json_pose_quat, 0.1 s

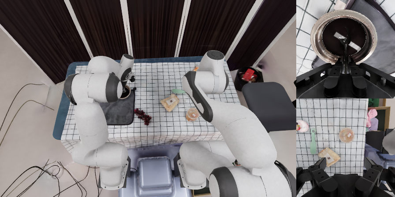R 327 -248 301, -1 1 -100, -100 -2 1, 85. L 494 250 61, -26 33 -91, -79 -61 1, 8. Camera -141 20 1128, 48 0 -88, -1 -100 -1
{"right": {"position": [0.327, -0.248, 0.301], "rotation": [0.000, 0.713, -0.701, -0.009], "gripper": 0.085}, "left": {"position": [0.494, 0.250, 0.061], "rotation": [0.091, -0.876, 0.432, 0.195], "gripper": 0.008}}

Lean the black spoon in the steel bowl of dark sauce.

{"left": {"position": [0.498, 0.249, 0.059], "rotation": [0.092, -0.875, 0.433, 0.196], "gripper": 0.000}}
